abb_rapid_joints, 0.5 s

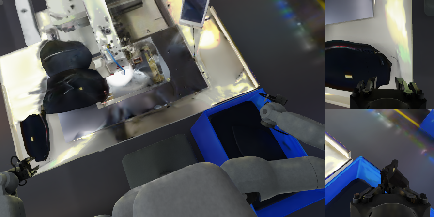R joints -20 -21 -65 111 125 2 44, 184 -697 96, 14 -55 -82, -75 -60 27, 9. L joints 81 -22 -38 -81 26 -13 51, 383 607 39, 34 -1 -94, -94 3 -34, 45. Camera 141 -29 1187, 23 -9 -97, -37 -93 0
T_ROB_R: MoveAbsJ [-19.5,-20.9,-64.7,111.3,124.5,2.3,43.8], vmax, fine, tool0;
T_ROB_R: g_MoveTo 9.0;
T_ROB_L: MoveAbsJ [81.3,-21.6,-37.6,-81.1,26.1,-12.8,50.6], vmax, fine, tool0;
T_ROB_L: g_MoveTo 44.8;

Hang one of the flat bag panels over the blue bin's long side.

T_ROB_R: MoveAbsJ [-19.6,-19.2,-67.3,112.7,123.4,9.0,43.1], vmax, fine, tool0;
T_ROB_R: g_MoveTo 0.0;
T_ROB_L: g_MoveTo 45.1;
